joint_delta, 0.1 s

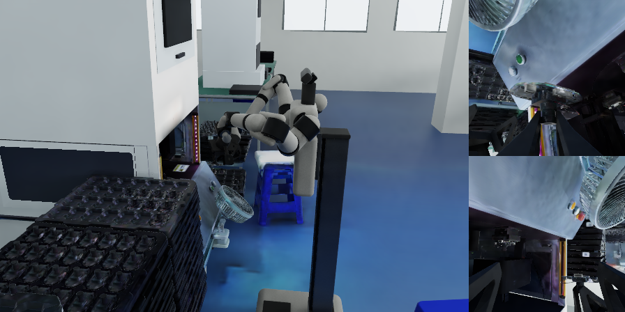R joints 33 132 40 -147 -91 5 8, 374 -63 86, 37 74 -57, -90 44 -3, 88. L joints 43 126 86 -139 -64 -51 -1, 380 91 139, 38 -36 -85, 83 55 14, 13. Camera 66 1790 782, 13 -93 -34, -99 -13 0

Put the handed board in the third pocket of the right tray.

R517536552509529522515502 L509577501518478541525487
